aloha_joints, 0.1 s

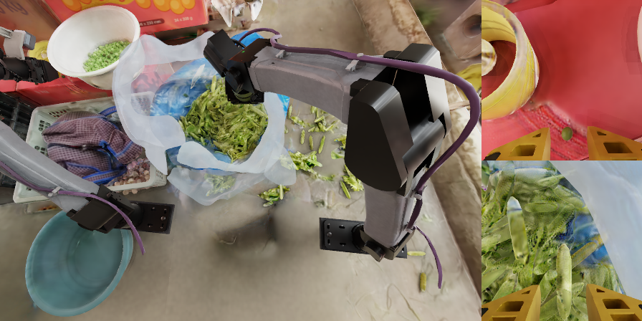R joints 48 127 100 -43 19 40, 379 25 244, 46 2 -89, 6 -100 1, 28. L joints 49 133 109 -39 33 47, 426 658 265, 65 -8 -75, -11 -99 1, 21. Camera 25 -16 737, 28 7 -96, 9 -99 -5
[0.853, 2.326, 1.899, -0.689, 0.576, 0.817, 0.23, 0.832, 2.220, 1.743, -0.746, 0.327, 0.702, 0.30]

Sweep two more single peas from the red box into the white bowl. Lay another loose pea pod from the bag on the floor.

[0.851, 2.331, 1.865, -0.644, 0.570, 0.812, 0.21, 0.831, 2.230, 1.720, -0.717, 0.325, 0.703, 0.30]
